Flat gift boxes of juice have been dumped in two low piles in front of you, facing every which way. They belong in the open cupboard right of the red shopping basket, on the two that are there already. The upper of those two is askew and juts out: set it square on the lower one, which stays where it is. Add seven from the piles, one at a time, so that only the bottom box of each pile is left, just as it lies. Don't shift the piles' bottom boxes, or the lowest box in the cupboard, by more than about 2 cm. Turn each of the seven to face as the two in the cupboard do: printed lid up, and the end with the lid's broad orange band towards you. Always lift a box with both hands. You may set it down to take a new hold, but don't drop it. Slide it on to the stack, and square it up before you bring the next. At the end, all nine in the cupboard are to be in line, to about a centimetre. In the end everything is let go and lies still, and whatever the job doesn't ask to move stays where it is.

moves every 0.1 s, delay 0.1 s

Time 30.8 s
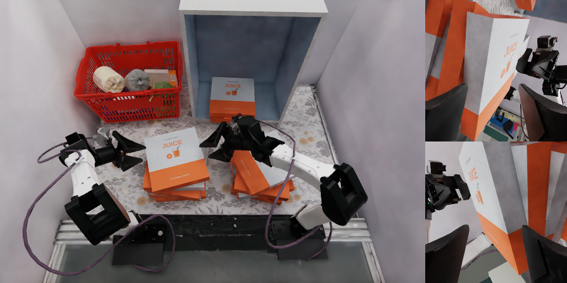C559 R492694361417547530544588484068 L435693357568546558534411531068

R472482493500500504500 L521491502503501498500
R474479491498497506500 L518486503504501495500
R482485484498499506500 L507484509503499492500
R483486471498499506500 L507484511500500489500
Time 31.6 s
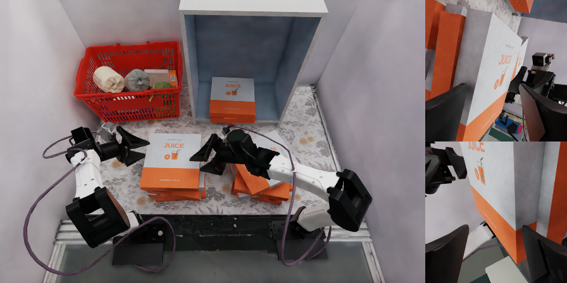C559 R483692341416547526545588487068 L437692362569544558536410526069

R471484474498522507500 L517485503497513491500
R470484484498529507500 L517486502497515492500
R478485500499526506500 L514487499498511493500
R481487506499527505500 L512489497499511496500
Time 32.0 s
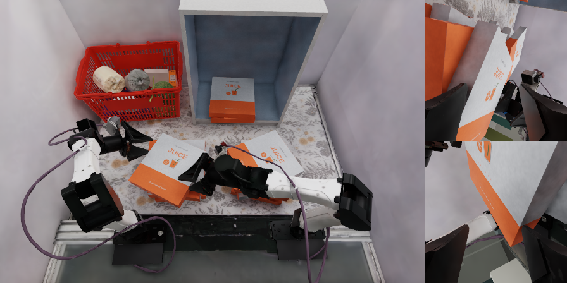C559 R475691326418546535542589482068 L441691365577543547535410524069

R483491507498527504500 L510492496499512498500
R497495501499522501500 L496491502499508502500
R513499495499515499500 L483491506499504504500
R519500500499510498500 L480491504500500505500
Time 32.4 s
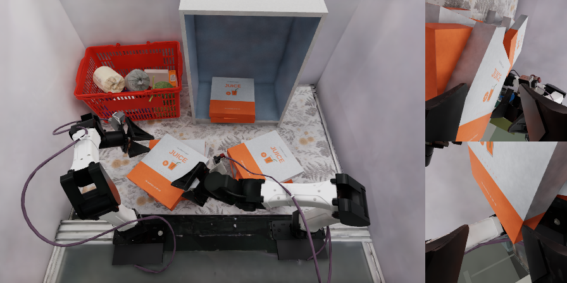C559 R472690322423545545538589476068 L441689366581543540538410521069

R518499501505507501500 L480487499500495507500
R513500498511506503500 L484484491498491508500
R507514491518506503500 L483489482495486509500
R503518487523507504500 L480492475494482510500
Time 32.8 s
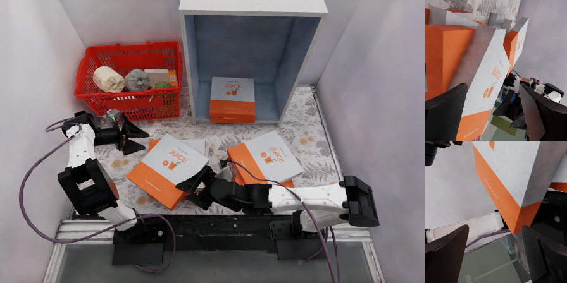C559 R476690318423540549536591482068 L436687366577547544541412523069

R500516485524510507500 L475501470495477508500
R497513486524513509500 L470512470495475505500
R493510488518516510500 L470518474500475500500
R492509490514518511500 L472517479505477498500
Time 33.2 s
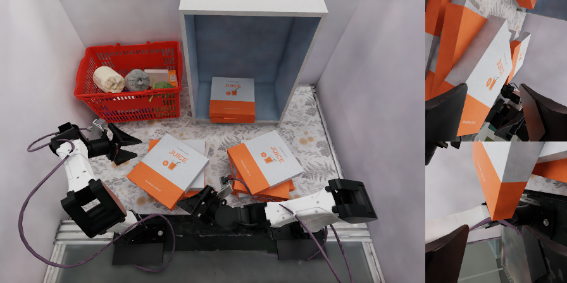C559 R475697309421526556532595500068 L430686357565551557539414533069

R488497493505520515500 L476518483510479496500
R485491495499520518500 L479515486514482495500
R489489501496517515500 L485509493513488497500
R488490502494515513500 L487508496516490497500
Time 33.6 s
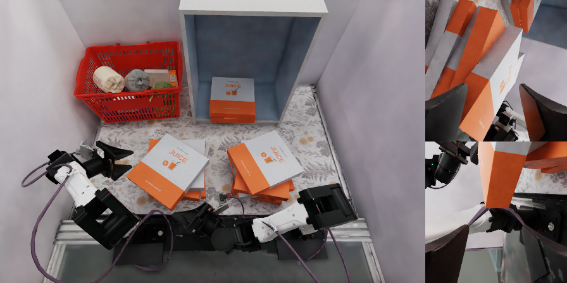C559 R471699302426514565522597504068 L424694350553545572525411537069

R490497502493514509500 L489507497517491498500
R491507500494512506500 L490508495516491498500
R492514500495510503500 L490506497514492498500
R496516504496508501500 L492504500512494499500
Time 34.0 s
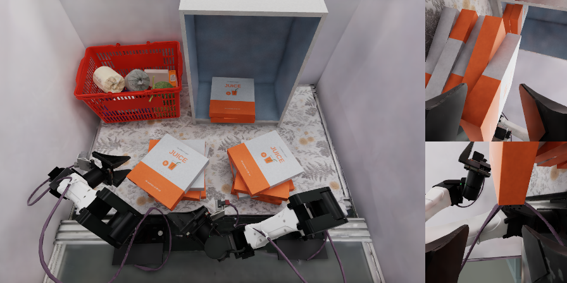C559 R468697301430510571512599497068 L421698348547534581515406531069

R496513506496507501500 L494504500510495499500
R495511505496506501500 L494505500508496499500
R495511504497506500500 L494504500507496499500
R495513504497506499500 L494505500506496498500
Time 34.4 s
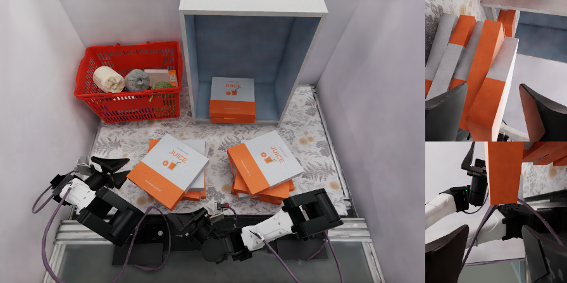C559 R467699301432511572508599492068 L420700347545527585511404525069

R496514505498506498500 L494506500506496498500
R497512504498505498500 L495504500505496498500
R498511504499505498500 L495501500504497500500
R498509504500505497500 L496499501503498500500
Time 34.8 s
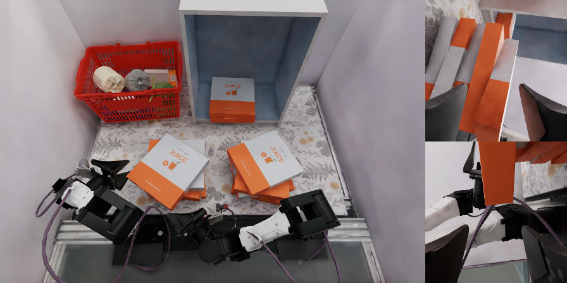C559 R466700301433513573507599489068 L420702347543524587509403522069

R498509504501504497500 L496498501
R498509504501504497500 L496498501
R499509504501504497500 L496498501
R499508504501504497500 L497498500
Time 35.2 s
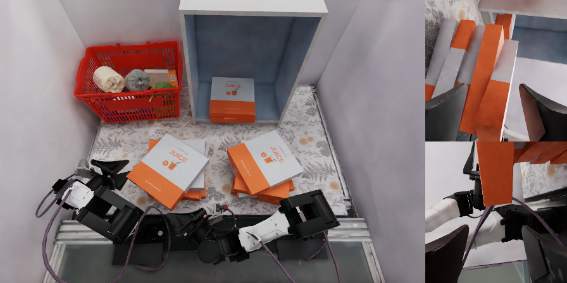C559 R466701301434513574507599489068 L419702347542522588509403520069

R500504503501503498500 L498499500
R501501502
hold
hold
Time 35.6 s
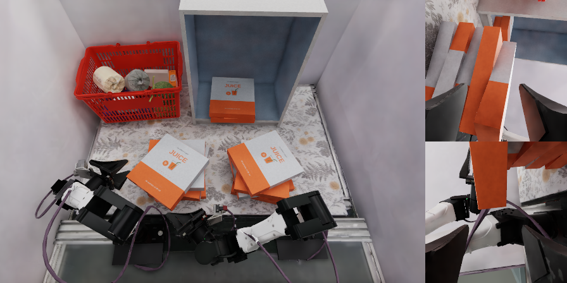C559 R466702302436514576509599490068 L419702347542521588509402520069

hold
hold
R497498506500499501517 L504501498496505502517
R495496511499499502517 L507500496492510504517
